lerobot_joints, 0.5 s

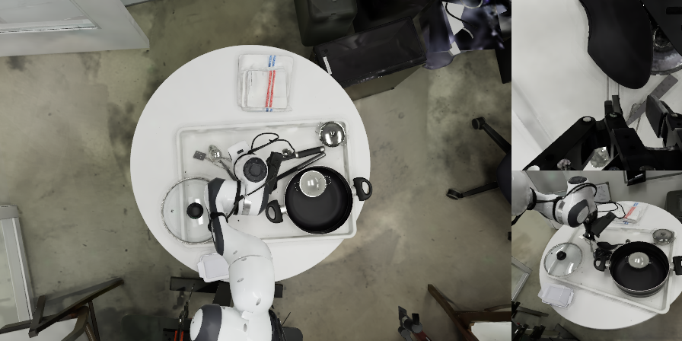R joints -23 70 21 -76 -17 144 -78, 719 -60 80, 7 14 -99, -97 23 -4, 29. Camera 650 -115 1526, 4 0 -100, 8 -100 0
{"j1.pos": -23.1, "j2.pos": 70.1, "j3.pos": 20.5, "j4.pos": -75.6, "j5.pos": -16.8, "j6.pos": 144.4, "j7.pos": -77.9, "grip.pos": 34}

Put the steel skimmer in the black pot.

{"j1.pos": -20.7, "j2.pos": 79.0, "j3.pos": 23.4, "j4.pos": -61.4, "j5.pos": -15.3, "j6.pos": 136.3, "j7.pos": -83.5, "grip.pos": 33}
